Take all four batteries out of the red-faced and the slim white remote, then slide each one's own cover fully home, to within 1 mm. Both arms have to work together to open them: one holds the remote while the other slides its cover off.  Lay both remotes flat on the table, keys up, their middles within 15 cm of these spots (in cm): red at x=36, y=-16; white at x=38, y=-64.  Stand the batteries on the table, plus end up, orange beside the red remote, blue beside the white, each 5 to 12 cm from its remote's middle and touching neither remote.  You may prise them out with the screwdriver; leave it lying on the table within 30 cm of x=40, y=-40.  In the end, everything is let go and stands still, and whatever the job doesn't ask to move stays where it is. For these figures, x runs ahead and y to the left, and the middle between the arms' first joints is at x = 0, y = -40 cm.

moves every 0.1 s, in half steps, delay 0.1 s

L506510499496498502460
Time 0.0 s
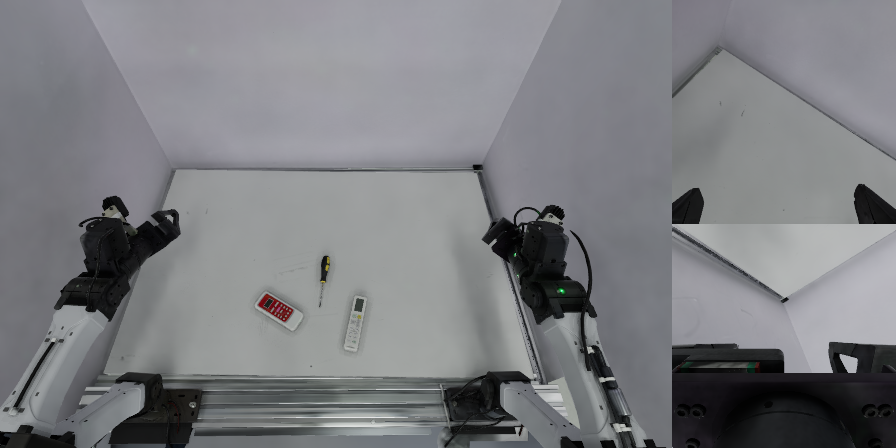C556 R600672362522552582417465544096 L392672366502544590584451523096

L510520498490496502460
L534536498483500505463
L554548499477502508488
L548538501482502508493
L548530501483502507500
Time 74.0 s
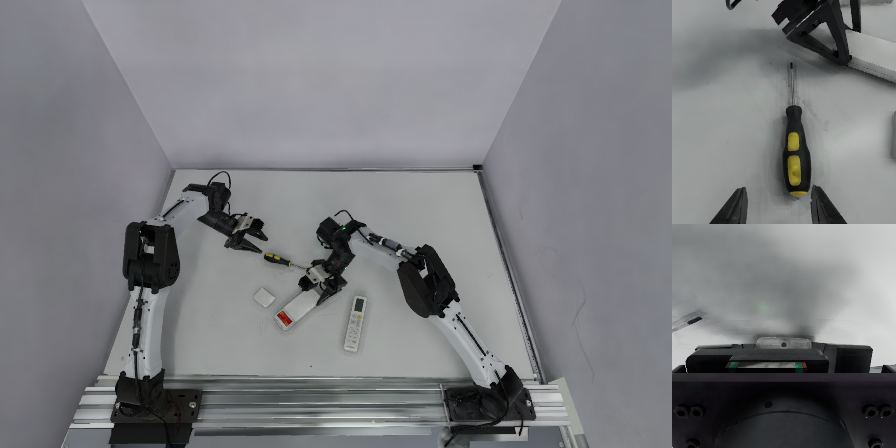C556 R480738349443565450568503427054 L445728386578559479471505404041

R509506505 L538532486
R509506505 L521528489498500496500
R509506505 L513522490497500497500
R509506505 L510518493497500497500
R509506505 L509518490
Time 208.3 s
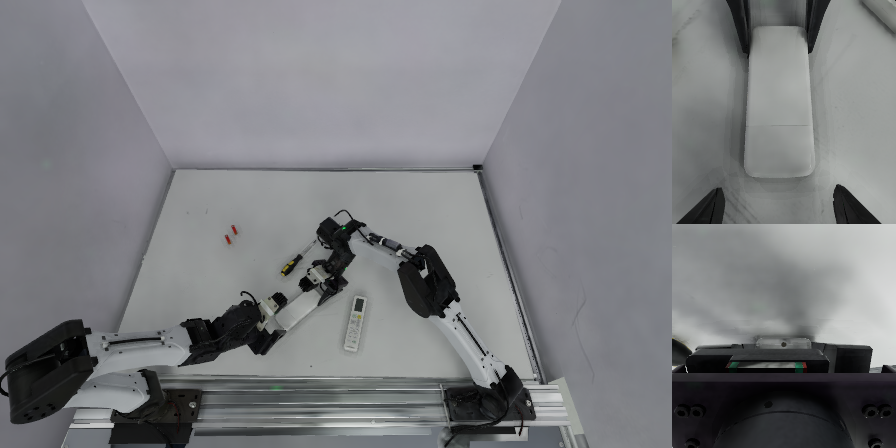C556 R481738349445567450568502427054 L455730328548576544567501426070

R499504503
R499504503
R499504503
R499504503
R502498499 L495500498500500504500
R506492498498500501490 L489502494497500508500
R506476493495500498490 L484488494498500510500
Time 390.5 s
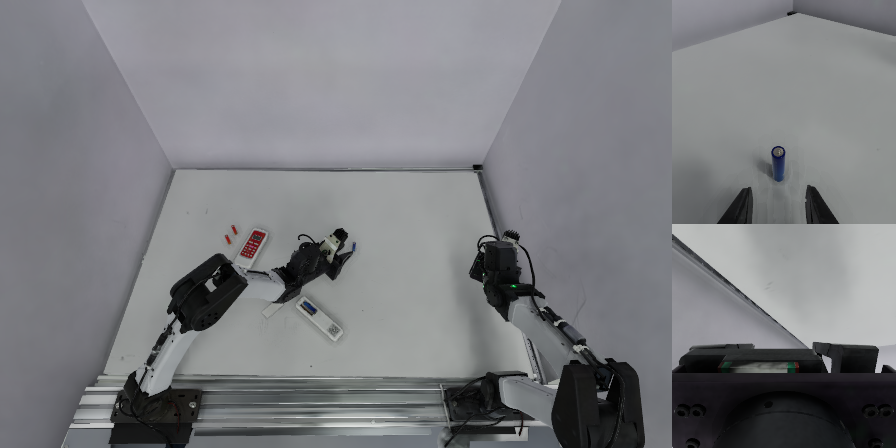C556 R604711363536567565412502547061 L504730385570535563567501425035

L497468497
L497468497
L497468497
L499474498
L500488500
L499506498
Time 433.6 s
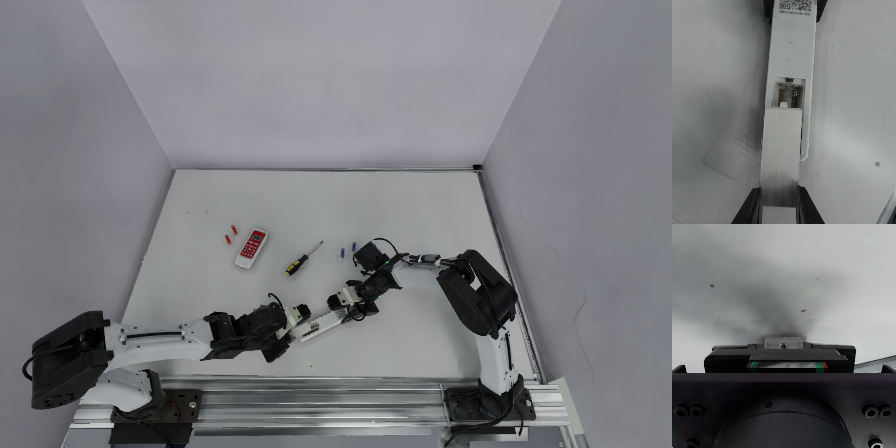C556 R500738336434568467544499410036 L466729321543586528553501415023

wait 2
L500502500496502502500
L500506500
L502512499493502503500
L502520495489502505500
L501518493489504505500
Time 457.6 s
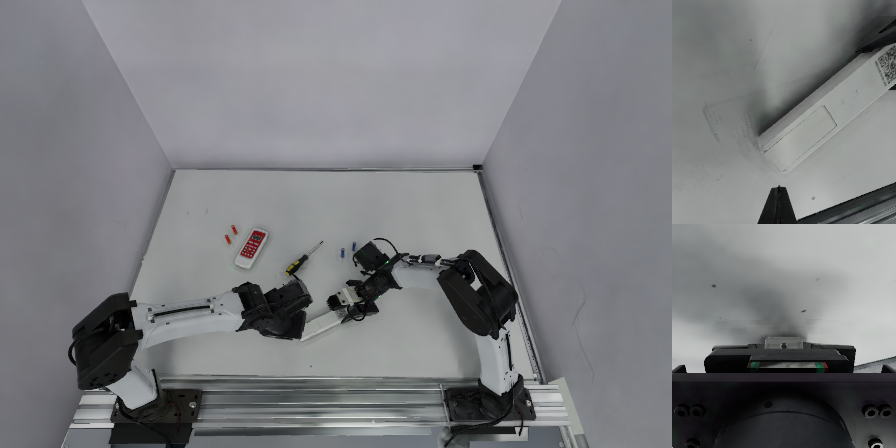C556 R500738336435569468544500410035 L469726321524597511596478481000

L457504477492502517500
L461506480493502514500
L469508483494502511500
L475510487495502509500
L483512490497502508500
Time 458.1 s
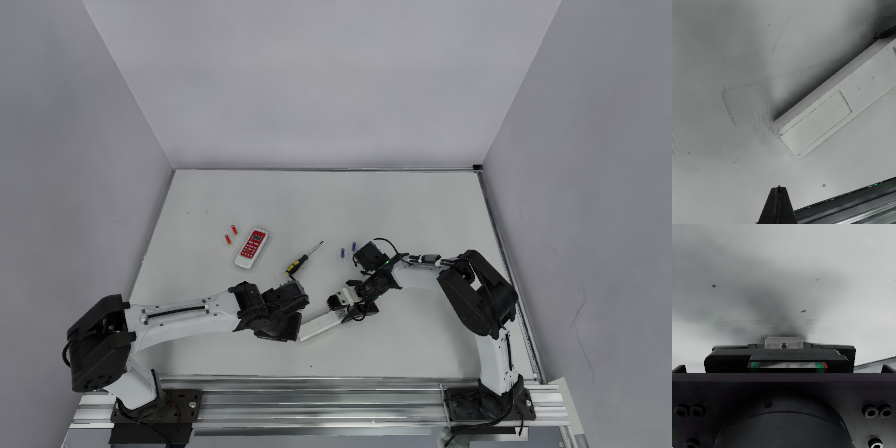C556 R500738336435569468544500410035 L465725319520598509597482482000

L489510494
L497506499
L501504502
L503504501
L503504501
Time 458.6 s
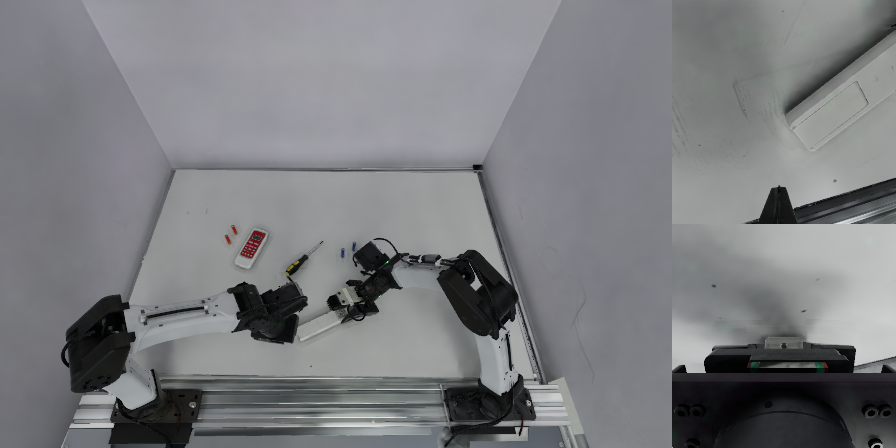C556 R500738336435569468544500410035 L464725318517598507597484481000

L503504501
L503504501
L503504501
L503504501
L501504502
L501504502
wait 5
R501496493496500500490 L497494497498500501500
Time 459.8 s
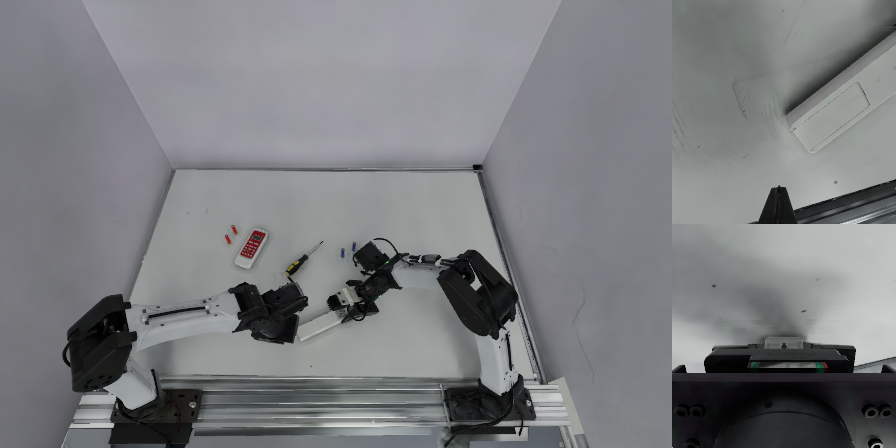C556 R500738336435569468544500410035 L464726318517598507597484481000

R504490490492500497490 L489490494497500503500
R507476486490502496490 L487476495498500505500
R508460483487502495490 L483460496501502506500
R507440482477508492490 L492442508510506504500
R502422484471512493490 L506422519521510498500
R490412491464518496490 L511418526533516490540
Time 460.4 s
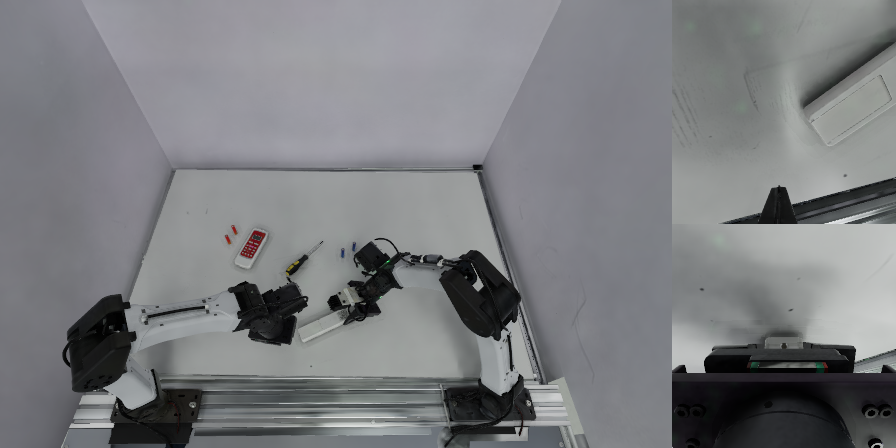C556 R503737334439571465541491409036 L462724318514599506597488480000

R478402499460522502490 L508420525538520488540
R466396506457524505490 L502432519545524489540
R459394507456526510490 L496448517549526492529
R457392507453528511490 L491460519552528495525
R460398504448530511490 L493460525554528494513
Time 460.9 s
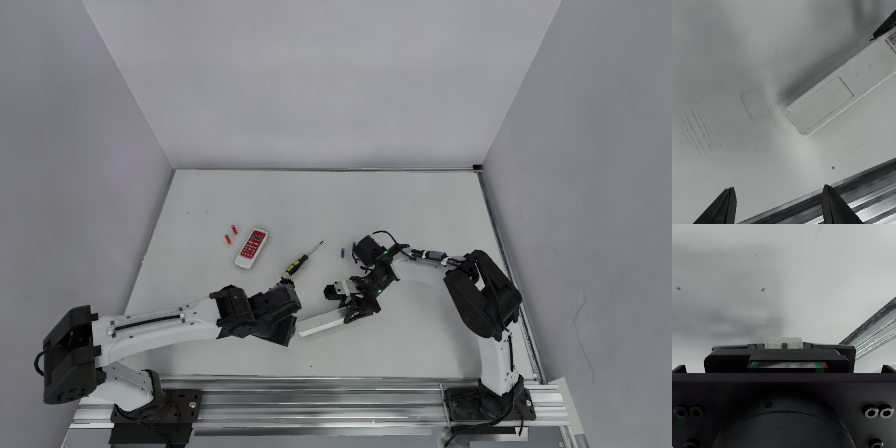C556 R502731334441570460524469408036 L462715319521595524592489463067

R462400503446530510490 L498454531558528493500
R460400508444530511490 L502448534559528490500
R460402508444530511490 L504448535559528490500
R462406508442530512490 L506446534559526490500
R464410507441530510490 L506446534561526489500
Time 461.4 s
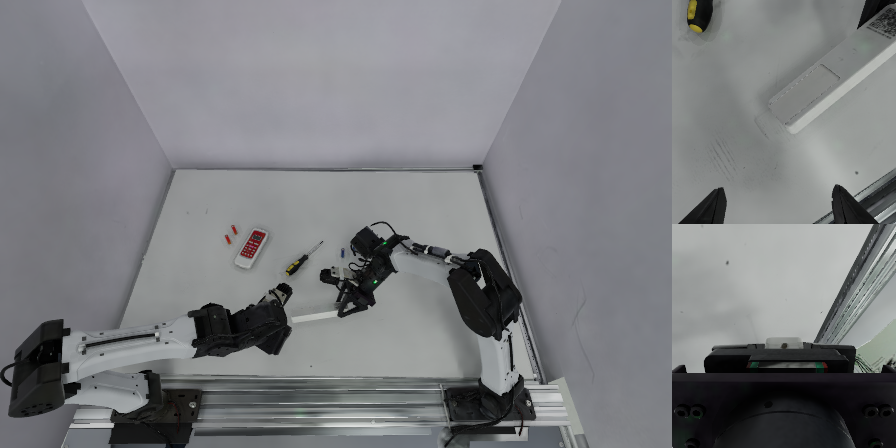C556 R499723335437564456504446416036 L459712322529585543583500445068

R464412507439528511490 L506444534561526489500
R463410511439528511490 L506444534561526489500
R462408512440528513490 L506442534559526490500
R463406511442530512490 L507442532558526488500
R464404513442530512490 L508442529558526488500
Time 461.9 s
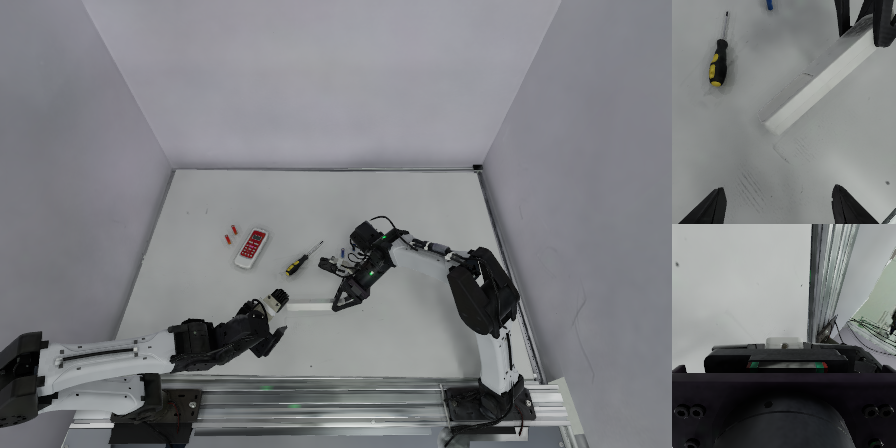C556 R497718336432555451484424437036 L457710325540570559571516432068

R465402515442528512490 L508440529558524488500
R463396520445528515490 L509438531557524486500
R464392522446526516490 L510436533557524486500
R463388525449526518490 L510436533556524485500
R465384524450524519490 L513432531556524485500
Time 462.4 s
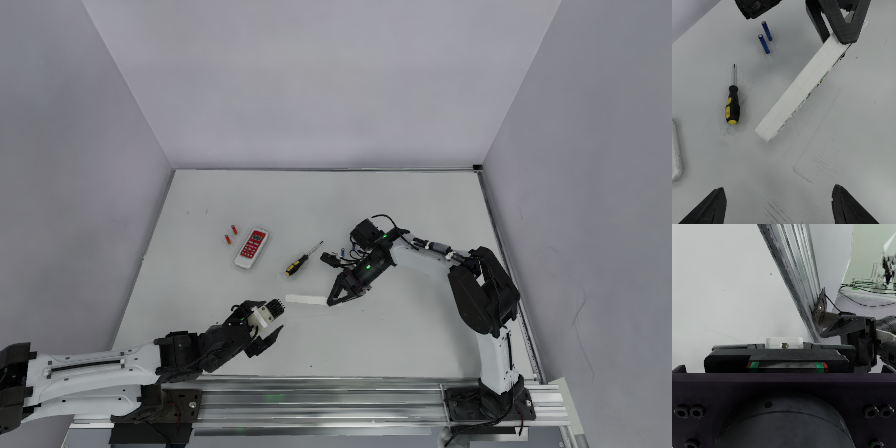C556 R494714336427547450465412469036 L456708328552553567559535427068

R466380523451524519490 L518430527556526483500
R470376521454522520490 L523428523556528483500
R476374519456522519490 L523426523555530481500
R482376514458520518490 L525424522555530481500
R488380512458518518490 L524428520555530481500
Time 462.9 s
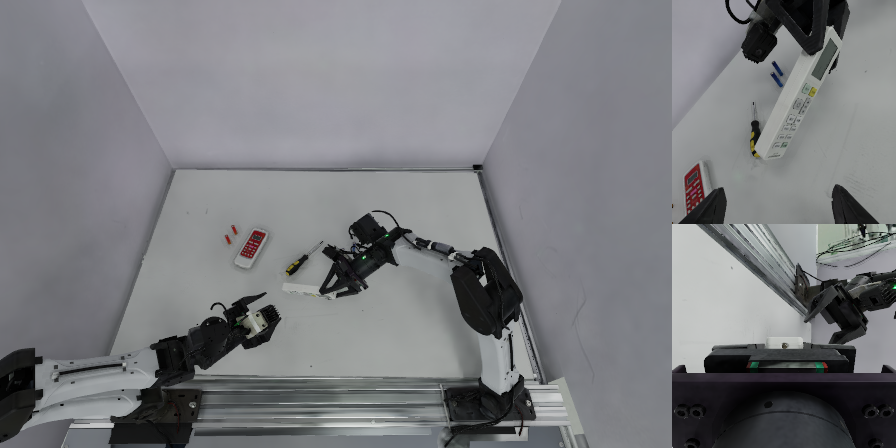C556 R491708340420539454456410502036 L456704332563534570548553431068

R488382512458516518490 L525432518554532484500
R489386509460514517490 L524434516554532484500
R492394506472506521490 L521432508542524482500
R494396502474504522490 L521432504542524482500
R496398502478502520490 L519432503540524483500
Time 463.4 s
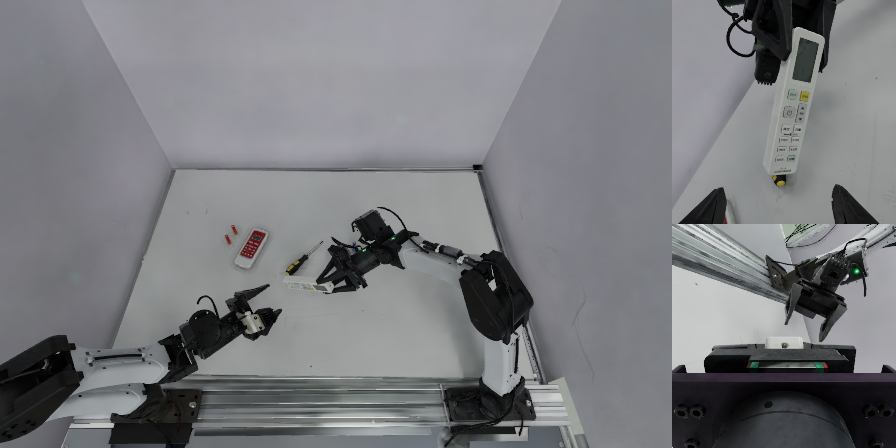C556 R489702342415532458454417530036 L458702335573520566539567437068

R499400498478502520490 L514442507539520484500
R499398498481502521490 L509448507538520486500
R501398497481502521490 L511444500539522485500
R501402497488498523490 L508442499535518485500
R501406497492496523490 L507444497530516485500
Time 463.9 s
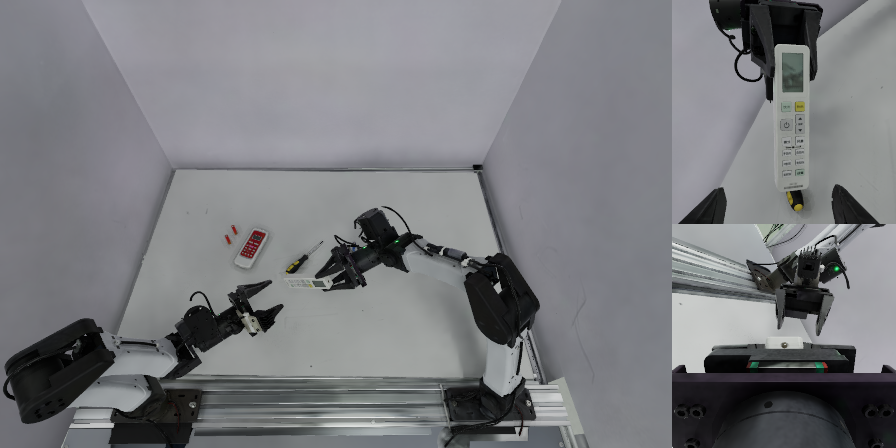C556 R488699343412528462455425548036 L459701338579509560534576444068

R501410497494494522490 L507446495527514486500
R504416494499492522490 L505454496521510487500
R505418491504490524490 L503462497515506489500
R507420491507488525490 L503466497511504491500
R506420489509488527490 L502470499509504492500
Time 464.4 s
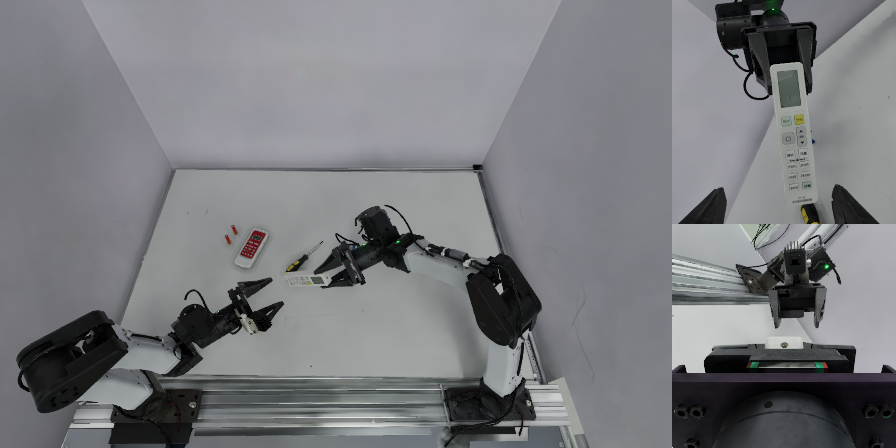C556 R488697344411527463456429554036 L460698337582503557533579448068

R506422489511486526490 L502472499509502492500
R506422489511486526490 L500474500507502491500
R506428489510486524490 L500480500506500493500
R502444490508488518490 L501490502
R499466492504490514490 L501496502
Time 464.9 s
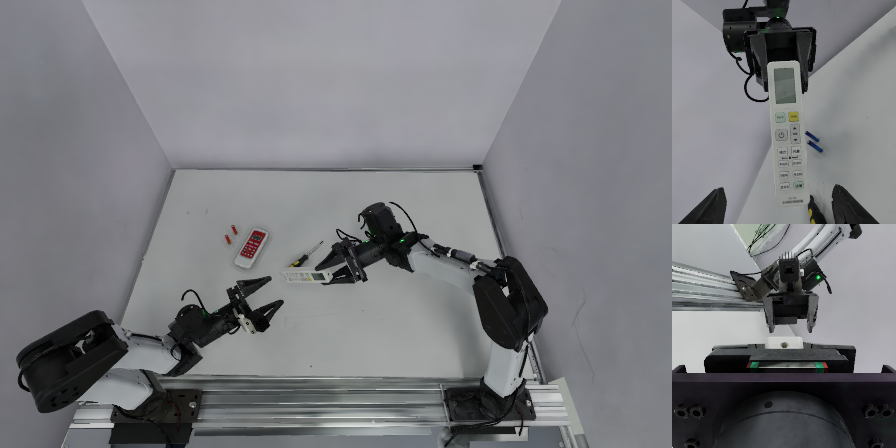C556 R489689343410521461460423550036 L460694337583497555535580451068

R498484494501494506490
R497494499
L501504502
R497502503 L501504502
R497506503
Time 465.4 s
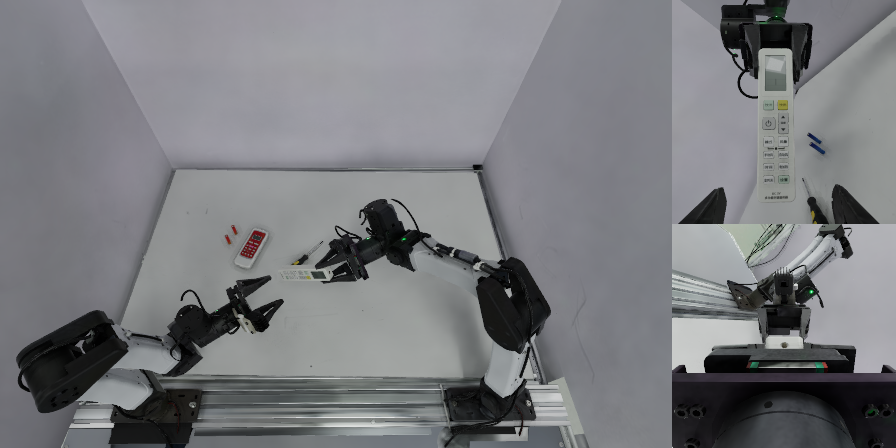C556 R489686342411518459462421548036 L460694337583497555535580451068

R498508501
R498510501
R498510501
R498510501
R500510500
R498510501
R498510501
R498510501
R498510501
R498508501
R500508500
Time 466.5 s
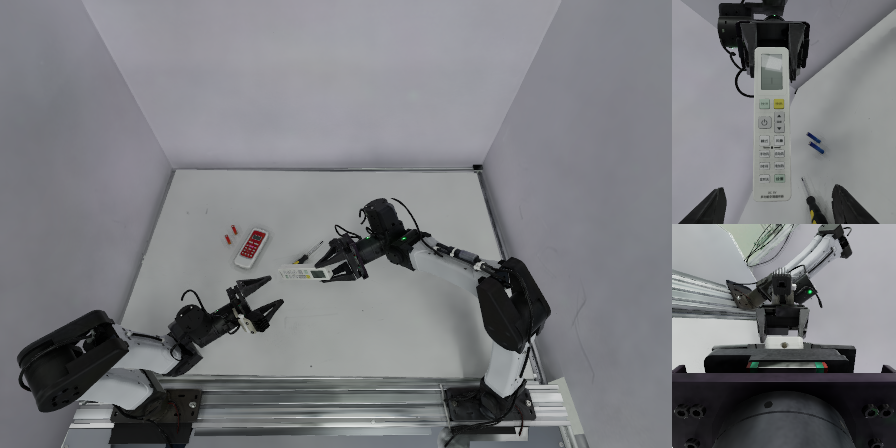C556 R489686343411518459462421548036 L460694337583497555535580451068

R500506500
R500506500
R500504500
hold
hold
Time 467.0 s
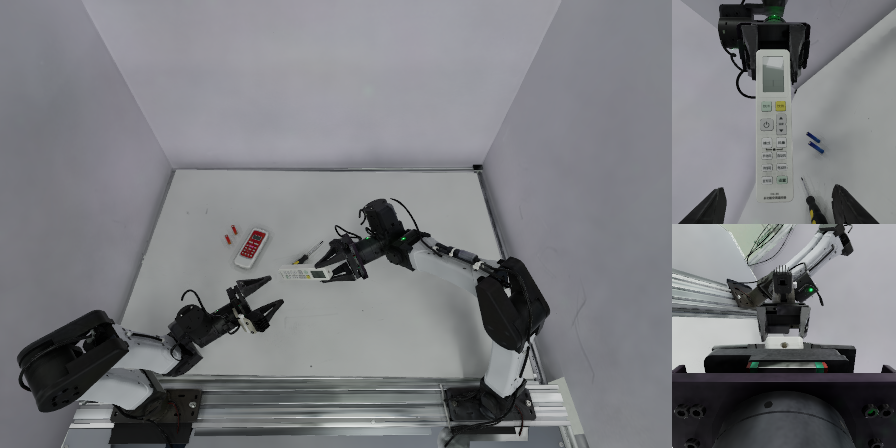C556 R489687343411518459461422549036 L460695337583497555535580451068

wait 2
L506494504501502497500
L509488507503502497500
L520486516504504494500
L527480523508504492500
L538484534506504493500
L540482537508504492500
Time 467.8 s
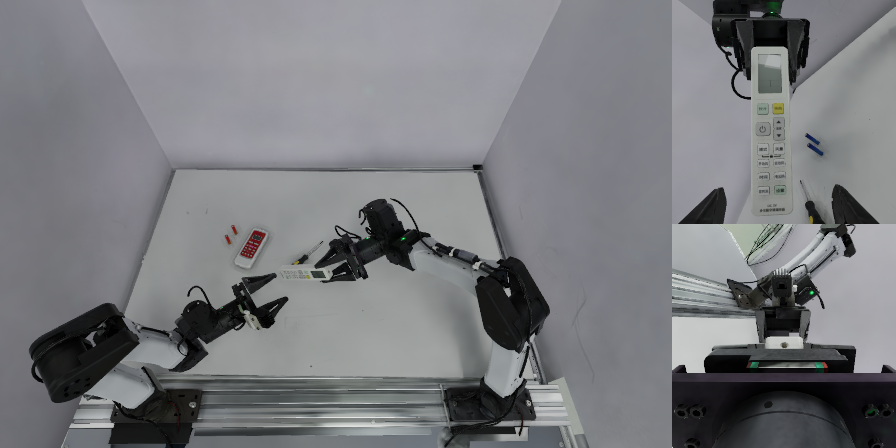C556 R489687343411518459461422549036 L464696341584499555534580450068

L530478529508504492500
L525478522508502492500
L520480517506502493500
L522480517506502493500
L522482515506502493500
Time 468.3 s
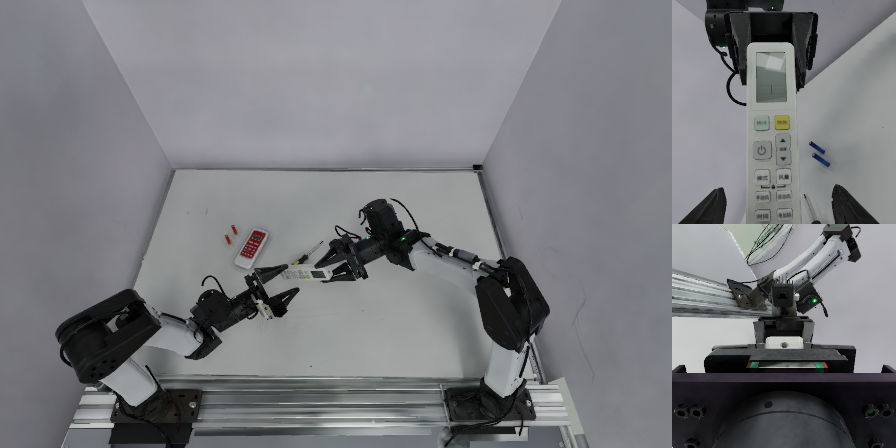C556 R489687343411518459461422549036 L470695346584497554535580451068

L517484510504502494500
L517484508505502496500
L516482506504502494500
L514484507
L513490505
